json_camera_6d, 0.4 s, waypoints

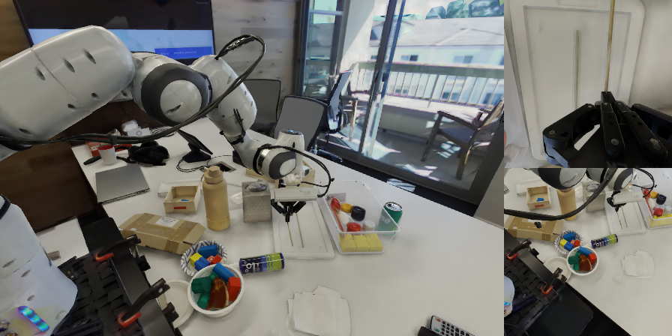R 134 189 925, 3 89 46, -100 3 1, 4. Camera 655, -2 -89 -46
{"arm": {"position": [0.134, 0.189, 0.925], "rotation": [0.007, 0.462, -0.887, -0.999, 0.031, 0.009], "gripper": 0.004}}

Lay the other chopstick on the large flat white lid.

{"arm": {"position": [0.142, 0.208, 0.956], "rotation": [-0.030, 0.464, -0.885, -0.999, -0.003, 0.032], "gripper": 0.000}}
